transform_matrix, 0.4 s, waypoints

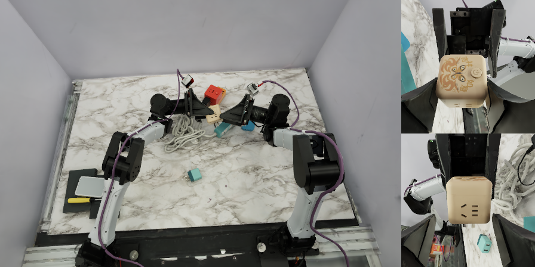R 436 -124 158, 35 94 -2, 36 -15 -92, 79. L 460 -77 153, -2 -99 14, -34 14 93, 58. Camera -3 -21 889, 45 -1 -89, -6 -100 -1
right matrix: 0.864 0.361 0.352 0.436 -0.318 -0.152 0.936 -0.124 0.391 -0.920 -0.016 0.158; gripper: 0.079
left matrix: 0.938 -0.345 -0.018 0.460 0.031 0.136 -0.990 -0.077 0.344 0.929 0.139 0.153; gripper: 0.058

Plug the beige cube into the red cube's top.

right matrix: 0.874 0.347 0.339 0.460 -0.305 -0.151 0.940 -0.157 0.377 -0.926 -0.027 0.157
left matrix: 0.860 -0.497 0.115 0.467 0.100 -0.056 -0.993 -0.067 0.500 0.866 0.001 0.180; gripper: 0.017
